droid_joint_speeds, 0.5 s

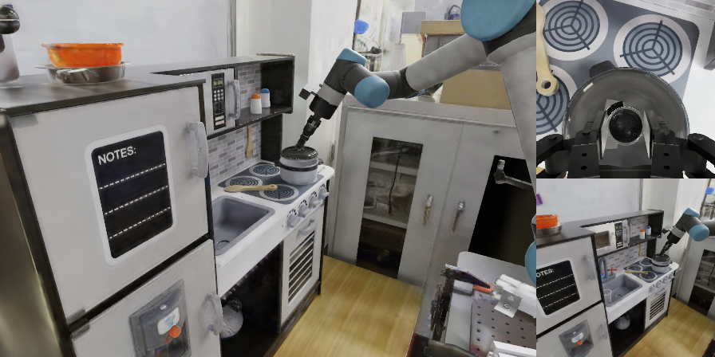R joints -212 -60 88 -136 -69 -48, 735 -194 120, 44 16 -88, 34 -94 0, 29. Camera 232 745 440, 51 -77 -39, -83 -56 0

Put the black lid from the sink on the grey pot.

[0.00, 0.03, 0.03, -0.06, 0.00, 0.00, 1.00]
